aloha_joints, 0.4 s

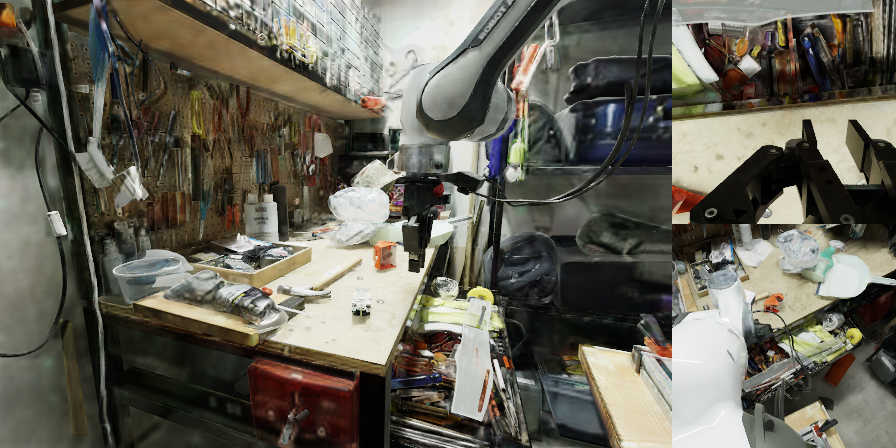R joints -15 -6 1 -146 1 143 -16, 444 -110 70, 2 1 -100, 0 100 1, 30. Camera 297 484 252, 47 -87 -17, -88 -47 -1
[-0.260, -0.102, 0.013, -2.544, 0.015, 2.503, -0.276, 0.34]

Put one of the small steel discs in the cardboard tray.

[-0.220, -0.045, 0.018, -2.462, 0.005, 2.456, -0.594, 0.34]
